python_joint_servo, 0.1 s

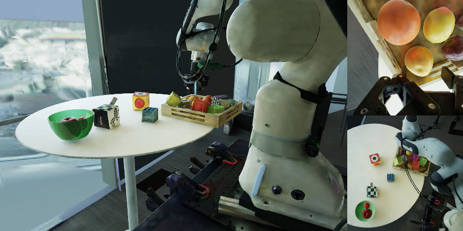R joints -43 42 -3 -89 12 135 -27, 528 -500 81, 14 1 -99, 40 91 7, 62. Camera -82 476 325, 58 -75 -31, -79 -61 0
arm.servo_j([-0.745, 0.734, -0.051, -1.559, 0.202, 2.357, -0.473])
arm.gripper.move(0.062)

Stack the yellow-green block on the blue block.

arm.servo_j([-0.868, 0.568, 0.087, -1.776, 0.293, 2.479, -0.829])
